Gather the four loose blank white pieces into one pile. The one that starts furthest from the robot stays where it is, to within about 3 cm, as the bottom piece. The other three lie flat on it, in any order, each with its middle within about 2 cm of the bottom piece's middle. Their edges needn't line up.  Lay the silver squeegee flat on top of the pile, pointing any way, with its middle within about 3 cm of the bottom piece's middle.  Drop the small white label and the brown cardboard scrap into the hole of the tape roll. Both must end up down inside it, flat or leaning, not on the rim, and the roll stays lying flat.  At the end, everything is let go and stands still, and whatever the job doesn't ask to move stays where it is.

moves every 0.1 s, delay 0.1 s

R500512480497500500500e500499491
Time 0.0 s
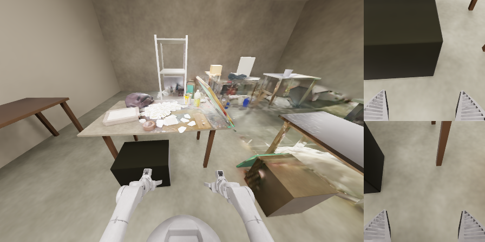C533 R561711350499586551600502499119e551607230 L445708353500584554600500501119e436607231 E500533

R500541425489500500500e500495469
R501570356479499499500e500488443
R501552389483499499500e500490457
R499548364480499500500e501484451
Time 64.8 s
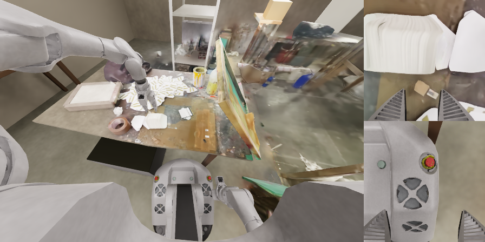C556 R559739244500600503600500500119e547590190 L440648369500600500400500492057e418512312 E500555

hold
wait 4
L500506503
L501511505500501500500
L501510503
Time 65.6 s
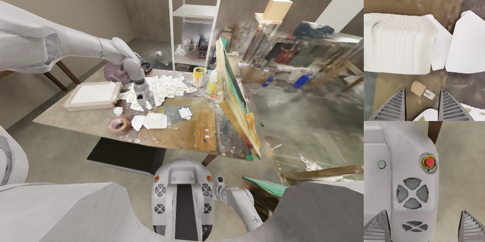C556 R559739244500600503600500500119e547590190 L439649370501600500400501492057e418513312 E500555

L502507501
L501507501
L502506501
L502505501
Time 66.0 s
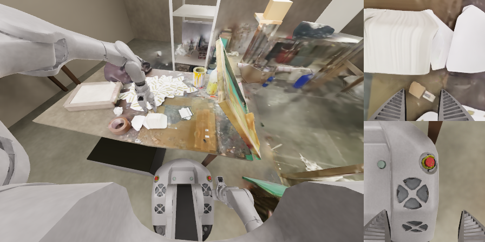C556 R559739244500600503600500500119e547590190 L439652370500600500400500493057e420515313 E500555

L502503501
L501502501
L501501501
L501501501
L501502501501500500495
L501502501501500500495
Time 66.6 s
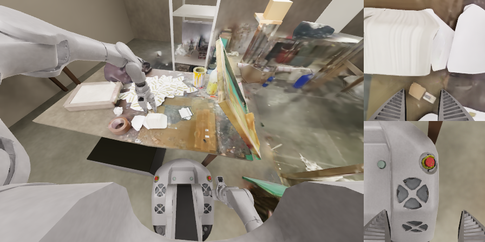C556 R559739244500600503600500500119e547590190 L439653370500600500400500493056e420516313 E500555

L502501501500500500492
L502501503500499500492
L502501502500499500492
L501501501501500500492
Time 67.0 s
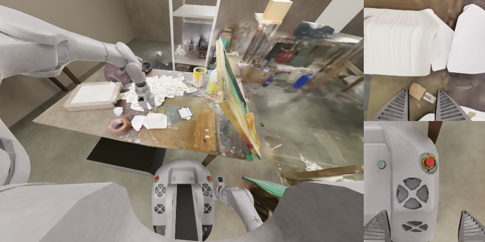C556 R559739244500600503600500500119e547590191 L439653370500600500400500493045e420516313 E500555

L502501501501500500492
L501501501500500500495
L501501501500500500495
L501497501500500500506
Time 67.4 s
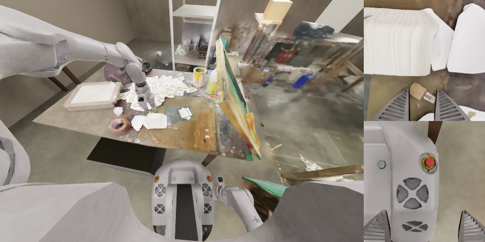C556 R559739244500600503600500500119e547590191 L439653370500600500400500494043e420515313 E500555

L501493501
L501487501
L501485500
L501484500
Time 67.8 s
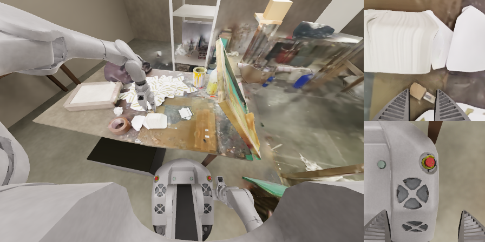C556 R559739244500600503600500500119e547590191 L440650370500600500400500494043e419514313 E500555

L500484500
L500484500
L499485500
L499491500
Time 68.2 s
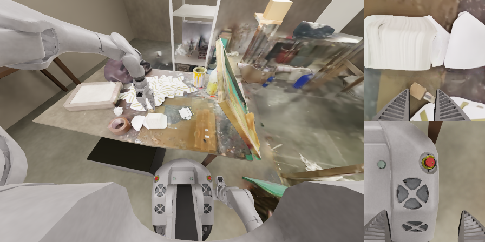C556 R559739244500600503600500500119e547590191 L440644370500600500400500494043e418510312 E500555

L499496500
hold
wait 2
L490498497e495498498
L465494492500498502500e481492490
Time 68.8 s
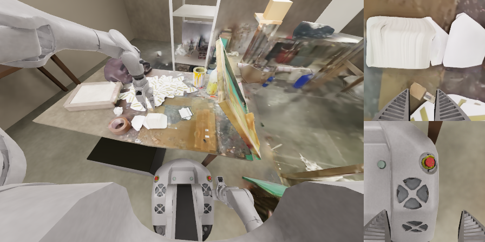C556 R559739244500600503600500500119e547590190 L439642370500600500400500494043e416508310 E500555

L436487485501497504500e464486479
L417483473501496504500e450483467
L415483460500495503500e443484455
L428487451500495500500e443489447
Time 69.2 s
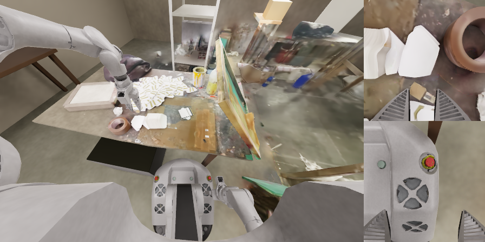C556 R559739244500600503600500500119e547590190 L414638361495600500401495490043e403504301 E500555

L446493447500496497500e448496443
L468498451501498495500e457502446
L485501462501499495500e469505455
L496500479501499496500e482505471
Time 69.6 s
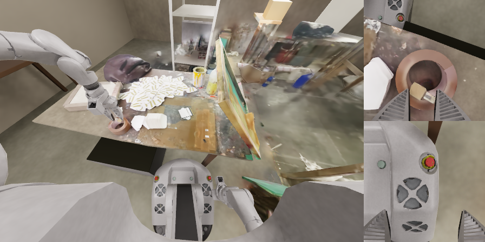C556 R558739244500600503600500500119e547590190 L394637340497600499401497486043e385503282 E500555

L499500492e492503487
L498500498
hold
L498500501
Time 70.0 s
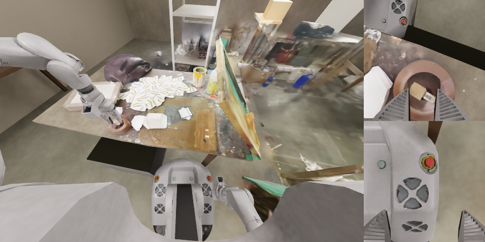C556 R558739244500600503600500500119e547590190 L394637336500600499401500485043e381504276 E500555

L498500501
hold
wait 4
L500504501
L500509501
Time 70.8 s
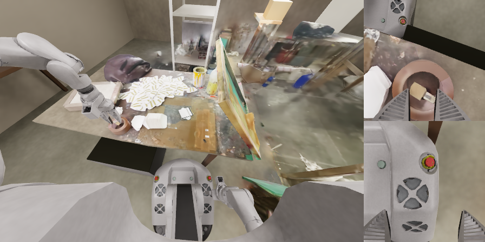C556 R558739244500600503600500500119e547590190 L393637337500600499401500486043e381504276 E500555

L501511502
L500506502501499500514
L500502501501499500511
L500501501500500500507e502497502
